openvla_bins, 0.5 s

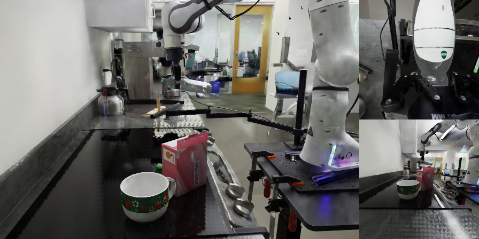R -12 -151 1151, 7 96 29, 14 27 -95, 58. Camera 424, 0 -96 -29

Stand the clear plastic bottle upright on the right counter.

146 96 173 118 111 186 50
